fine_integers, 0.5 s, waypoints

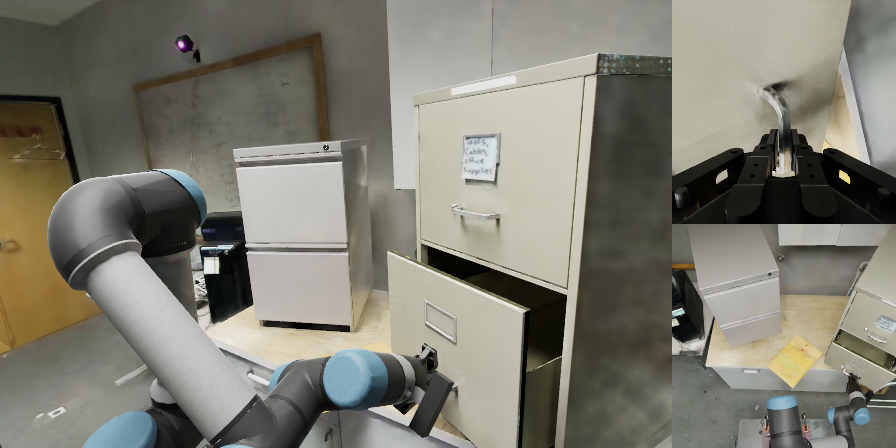R 398 -385 224, 84 -7 -54, -50 30 -82, 11. Camera -190 -596 690, 80 55 -23, 55 -83 -8
39772,-38520,22393,-12946,18411,-7943,1145

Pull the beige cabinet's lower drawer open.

36216,-36337,22491,-12903,18360,-7998,0
